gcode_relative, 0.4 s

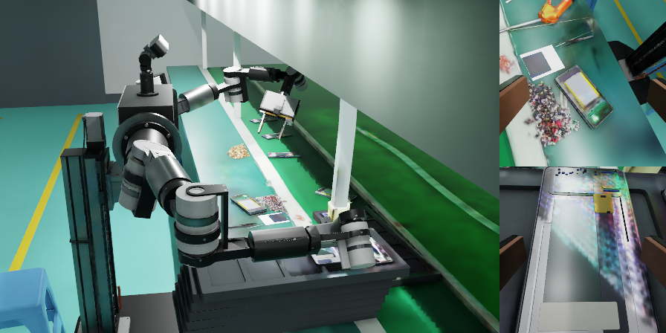R 449 -544 198, 2 77 -64, 100 4 7, 74. L 443 217 279, -42 -57 -71, -90 36 24, 74. Camera 84 -1769 878, 13 93 -34, 99 -14 0

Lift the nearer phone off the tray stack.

T1 G91 G1 X3.3 Y-0.4 Z-0.9 A0.0 B1.2 C0.0 S73.5
